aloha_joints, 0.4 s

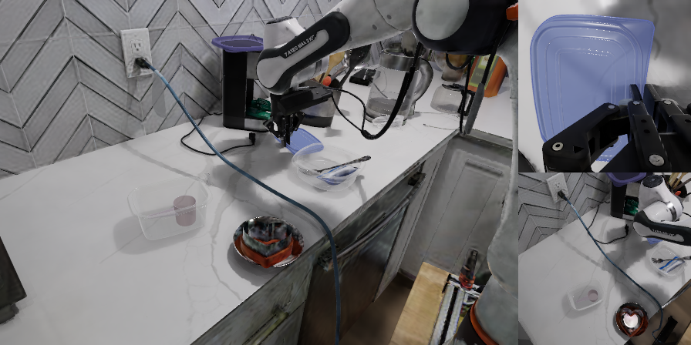R joints -23 25 2 -99 -12 125 9, 604 -276 15, -7 -16 -99, 40 90 -17, 10. Camera 143 513 470, 48 -70 -53, -80 -60 5
[-0.403, 0.435, 0.029, -1.723, -0.201, 2.175, 0.152, 0.12]

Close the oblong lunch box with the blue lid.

[-0.402, 0.360, 0.040, -1.687, -0.190, 2.061, 0.127, 0.00]
